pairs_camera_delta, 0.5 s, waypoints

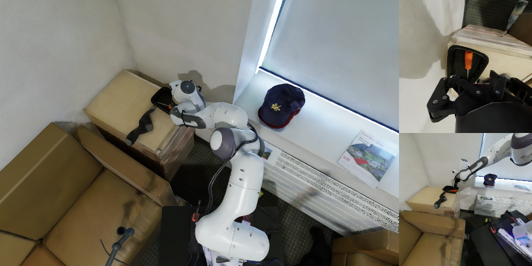R -145 -161 1506, -26 15 95, -39 89 -25, 89. Camera 1365, 0 -46 -89

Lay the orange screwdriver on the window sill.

position x=+9 y=-11 z=+8 rotation rx=+0.7 ry=-0.2 rz=-0.6 grip=+1
